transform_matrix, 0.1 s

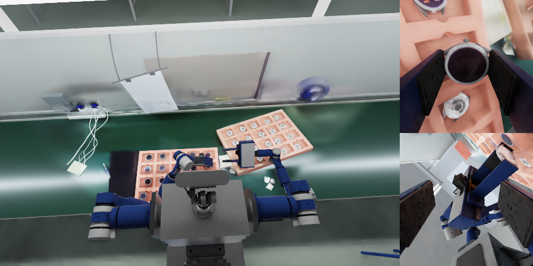R 373 -146 146, 0 100 0, -71 0 -70, 61. L 350 -49 82, 17 -51 -84, -28 -85 45, 41. Camera -169 10 1285, 53 -2 -85, -6 -100 -2
right matrix: 0.704 -0.711 0.001 0.373 -0.003 -0.002 1.000 -0.146 -0.711 -0.704 -0.004 0.146; gripper: 0.061
left matrix: 0.945 -0.275 0.175 0.350 -0.153 -0.848 -0.508 -0.049 0.288 0.453 -0.844 0.082; gripper: 0.041

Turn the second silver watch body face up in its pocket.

right matrix: 0.702 -0.712 0.002 0.373 -0.008 -0.005 1.000 -0.150 -0.712 -0.702 -0.009 0.145; gripper: 0.062
left matrix: 0.967 -0.201 0.157 0.350 -0.130 -0.918 -0.374 -0.052 0.219 0.342 -0.914 0.081; gripper: 0.028
